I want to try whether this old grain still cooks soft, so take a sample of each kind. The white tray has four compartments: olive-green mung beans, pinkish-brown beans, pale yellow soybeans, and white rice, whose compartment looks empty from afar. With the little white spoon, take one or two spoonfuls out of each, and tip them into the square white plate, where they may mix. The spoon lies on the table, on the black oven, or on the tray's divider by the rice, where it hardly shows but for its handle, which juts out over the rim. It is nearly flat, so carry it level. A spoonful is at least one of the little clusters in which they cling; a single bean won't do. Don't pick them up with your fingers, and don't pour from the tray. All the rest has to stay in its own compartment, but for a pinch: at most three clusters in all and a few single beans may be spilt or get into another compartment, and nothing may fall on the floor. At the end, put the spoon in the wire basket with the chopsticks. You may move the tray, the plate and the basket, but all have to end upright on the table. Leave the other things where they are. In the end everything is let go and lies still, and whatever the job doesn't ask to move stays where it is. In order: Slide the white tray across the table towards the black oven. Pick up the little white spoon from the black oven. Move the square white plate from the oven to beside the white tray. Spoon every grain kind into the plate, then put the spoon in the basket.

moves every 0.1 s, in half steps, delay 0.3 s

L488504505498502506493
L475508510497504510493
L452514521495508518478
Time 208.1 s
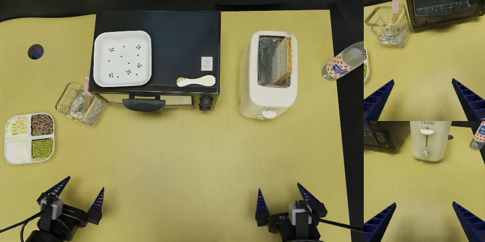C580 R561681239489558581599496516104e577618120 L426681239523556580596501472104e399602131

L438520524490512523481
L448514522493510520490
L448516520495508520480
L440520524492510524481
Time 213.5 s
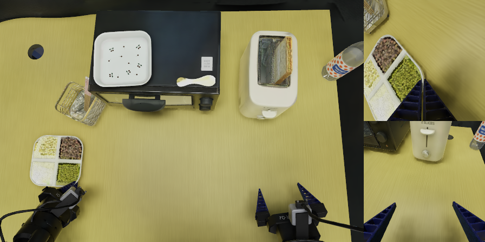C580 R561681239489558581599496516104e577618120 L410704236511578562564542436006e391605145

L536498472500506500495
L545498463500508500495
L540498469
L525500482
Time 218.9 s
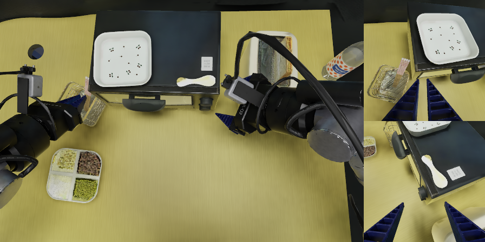C580 R519652294437572530537494593067e595615221 L434649296527567569596477485017e386604190

R495496520498496500492 L502496532499492492500
R493498514498496500492 L505500538499490488500
R493496516 L503498540499490488500
R495496512498496500500 L502498532499492492500
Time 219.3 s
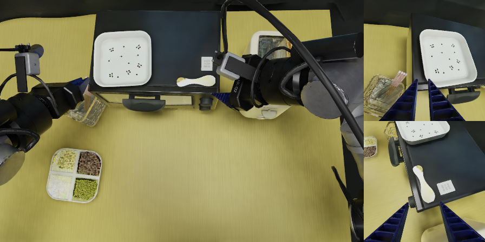C580 R516649302436572525530495595056e588611229 L435647305527565571595469493020e390607197

R495498508 L502498524498492494500
R495498508 L503500518500494496500
L503500514500496496506
L501500514498496496506
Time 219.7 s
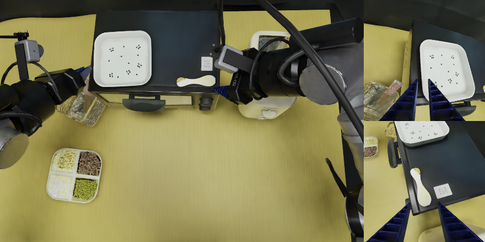C580 R515648305435573522528496596050e585608231 L436647313527564572592462500020e394609203

L501500512
L501500510500498496500
L501502510
L499500512500496496500
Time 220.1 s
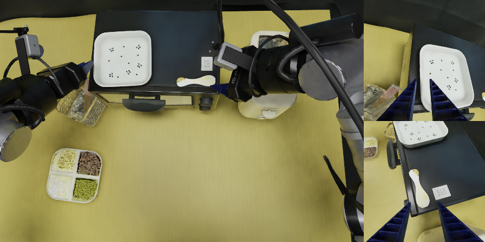C580 R515648306435573522528496596050e584608232 L436646316526564572592460502026e395610205

L501498510
L502500504
L500500502
hold
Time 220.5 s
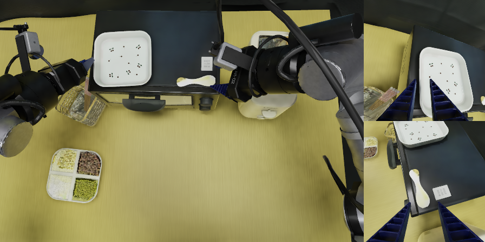C580 R515648306435573522528496596050e584608232 L436647317527563573591458503026e396610206

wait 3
R498504500
R496508500
R498510502
R498510502
R498512502
R498512502
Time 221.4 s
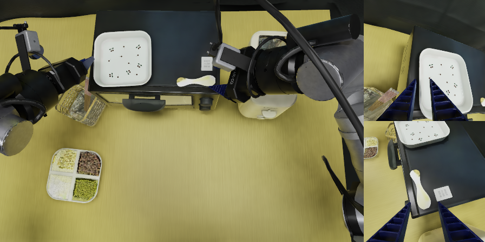C580 R514649305435573521527496596050e583608232 L436646318526563573590458504026e396610206

R500510502
R498510502498500500493
R498512502498500500493
R496510502
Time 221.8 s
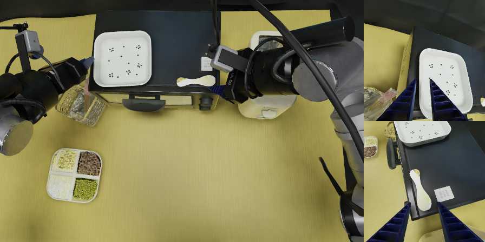C580 R513651306435573521527496596050e582609232 L436646318526563573590457504026e396610206

R498506502
R498508502
R498510504
R496512502
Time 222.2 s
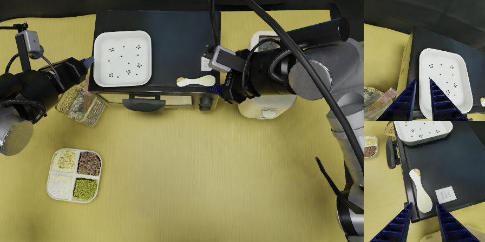C580 R512653306435573520527497596044e581609232 L436646318526563573590457504026e396610206

R500510502
R500510502
R500512502
R498510502498502500500
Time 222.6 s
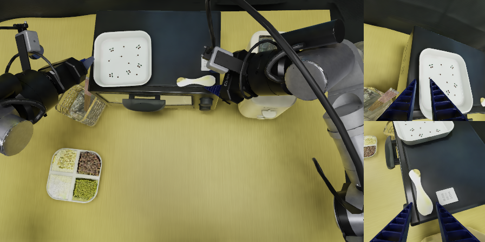C580 R511654306434573520527497596044e581610232 L436646318526563573590458504026e396610206

R500510502
R502508502
R502508502
R502510502
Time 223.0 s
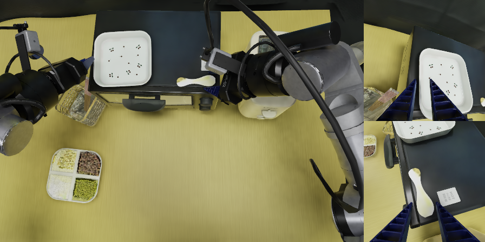C580 R511656306435573520528498596044e580610232 L436646318526563573590458504026e397610206

R504510500
R504514500
R500500500
R500500500500500500500
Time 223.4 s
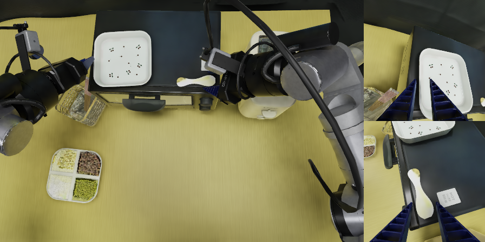C580 R510656306434572521528498596044e580611232 L436646318526563573590458504026e397610206

hold
hold
R502502500500500500460
R502502500500500500460
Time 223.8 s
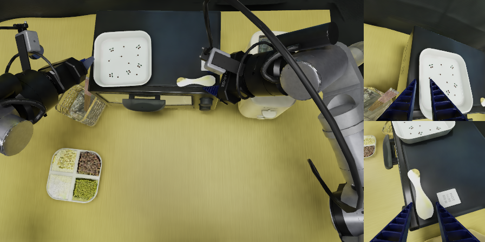C580 R510656306434572521527498596044e579611232 L436646318526563573590458504026e397610206

R502502500500500500471
R502502500500500500472
R500502500500500500472
R500502500500500500472
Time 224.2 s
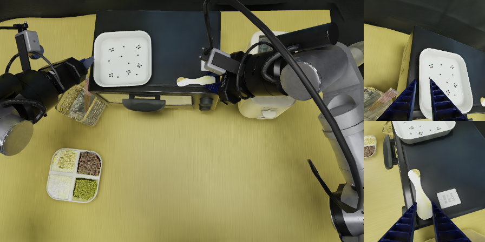C580 R510656306434572520527498596028e579611232 L436646318526563573590458504026e397610206

R500496500
R500492500
R500482500
R500472502
R498472504
R498478502
R498486500
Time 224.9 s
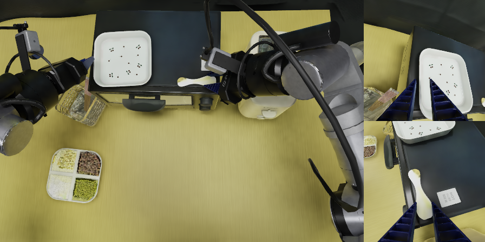C580 R510655306434573520528498596028e580610232 L436646318526563573590458504026e397610206

R498490500
R496492500
R498494500
R498494500
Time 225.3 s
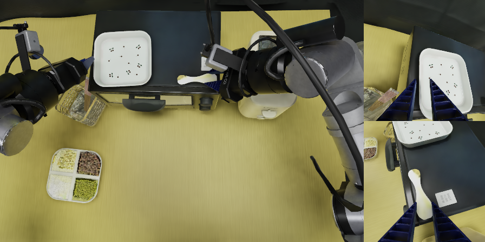C580 R510653306434573520527498596028e580609233 L436646318526563573590458504026e397610206

R498494500
R498496502
R498496502
hold
hold
